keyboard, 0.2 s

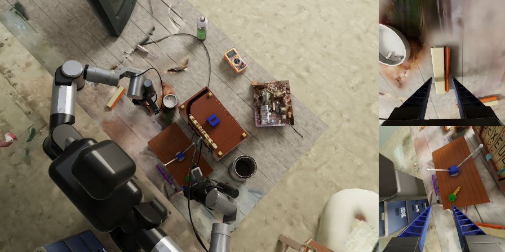R -12 1306 33, -49 80 34, 84 34 42, 53. L -238 1436 465, 0 100 1, -80 1 -61, 54. Camera 1451, -1 97 22, 100 1 0

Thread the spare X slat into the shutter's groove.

R> a16 r42 w26 i3 q8 l2 x6 L> f1 w1 x42
